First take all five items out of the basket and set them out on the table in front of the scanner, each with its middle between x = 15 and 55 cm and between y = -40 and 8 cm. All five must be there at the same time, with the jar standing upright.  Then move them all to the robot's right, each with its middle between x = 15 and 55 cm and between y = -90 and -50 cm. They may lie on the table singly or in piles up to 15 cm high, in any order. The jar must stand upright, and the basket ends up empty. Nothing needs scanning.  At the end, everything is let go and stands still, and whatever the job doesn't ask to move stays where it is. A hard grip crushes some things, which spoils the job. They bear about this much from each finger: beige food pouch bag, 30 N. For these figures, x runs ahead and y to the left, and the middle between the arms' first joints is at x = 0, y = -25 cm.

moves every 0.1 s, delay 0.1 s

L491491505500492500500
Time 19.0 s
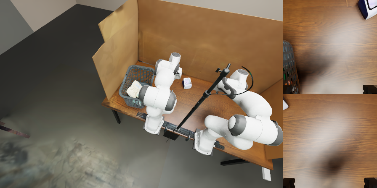C556 R685739407502600499594497465078e642653300 L570739453498600500593502462079e526653347

L482481510500484500500
L473473515500477500500
L468468516500473500500
L467467516499472500500
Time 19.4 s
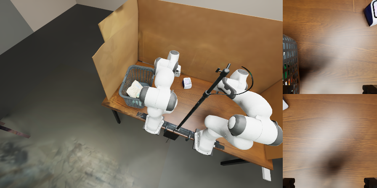C556 R685739407502600499594497465078e642653300 L566734456499600501597501476078e527654346

L467467515499472500500
L467469514499472500500
L467471513498471500500
L466474511498471500500
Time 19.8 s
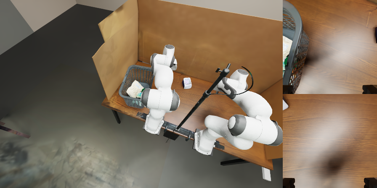C556 R685739407502600499594497465078e642653300 L556724461500600501600500503078e530654344

L465475509498471501500
L463478506498472501500
L462480504498472501500
L459483501497472501500
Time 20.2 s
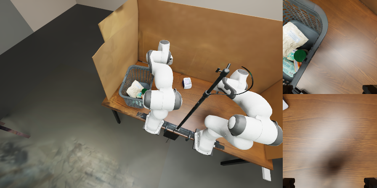C556 R685739407502600499594497465078e642653300 L546716464501600502595498531078e533654343

L457485498497471501500
L455487495497471501500
L454489492498472501500
L453491488498472501500
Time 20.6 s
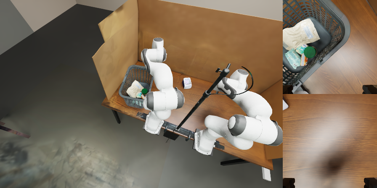C556 R685739407502600499594497465078e642653300 L534712464502600501582498557078e536654343

L452492485498472502500
L455493484498473502500
L460494485498476501500
L467495487498480501500
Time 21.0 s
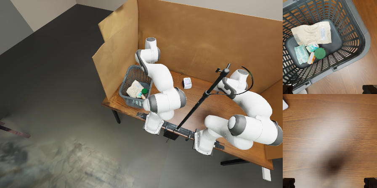C556 R685739407502600499594497465078e642653300 L520709461501600501564498577078e539655341

L478497490498486501500
L482497492498488501500
L484498493498489501500
L484498493498490501500
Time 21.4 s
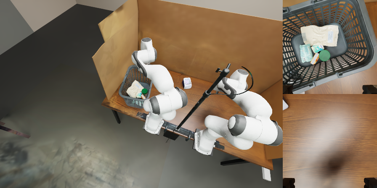C556 R685739407502600499594497465078e642653300 L513708459501600502552498585078e541655341

L485498493498491501500
L486498493497492501500
L487498493497493501500
L487498493497493501500
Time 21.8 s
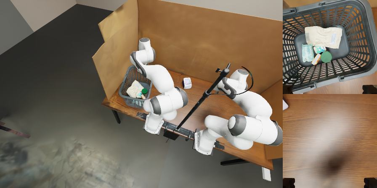C556 R685739407502600499594497465078e642653300 L509708457501600502546498589078e542655341

L487498494498493501500
L490499495498494501500
L493499496498496501500
L495500497498497501500
